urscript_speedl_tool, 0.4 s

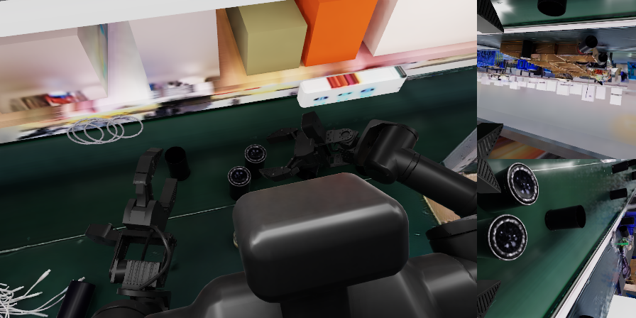R 62 775 495, -83 53 18, 22 3 97, 106. L -158 604 381, 15 7 99, -10 -99 8, 108. Camera 863, 0 85 53, 100 0 0

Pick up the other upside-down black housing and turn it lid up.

speedl(in_tool([0.058, 0.002, -0.155, -0.01, 0.00, -0.02]), a=5) # right
rq_move(0) # right
speedl(in_tool([0.000, 0.000, 0.000, 0.00, 0.00, 0.00]), a=5) # left
rq_move(0) # left
